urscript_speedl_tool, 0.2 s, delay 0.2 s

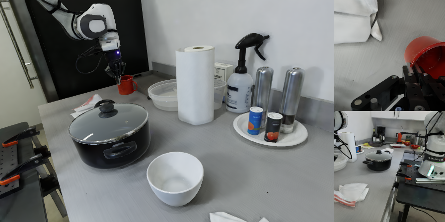R -265 276 934, 2 100 3, 53 -4 85, 4. Camera 396, -4 44 90, 100 9 0

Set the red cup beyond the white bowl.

speedl(in_tool([0.000, 0.000, 0.000, 0.00, 0.00, 0.00]), a=5)
rq_move(255)
